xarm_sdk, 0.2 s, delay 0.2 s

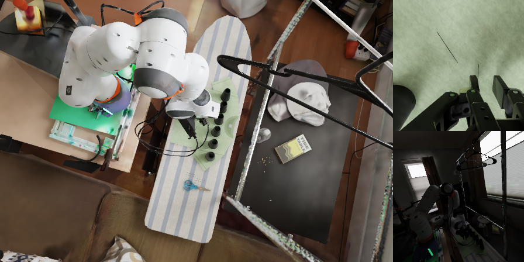R 358 58 166, -3 -1 -100, -77 64 2, 21. Camera 435 -202 1425, -5 15 -99, 95 30 0
arm.set_servo_cartesian([357.6, 57.9, 166.0, 178.9, -1.4, -129.6])
arm.set_gripper_position(210)

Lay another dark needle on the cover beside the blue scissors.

arm.set_servo_cartesian([367.0, 60.4, 146.5, 179.7, -0.3, -128.6])
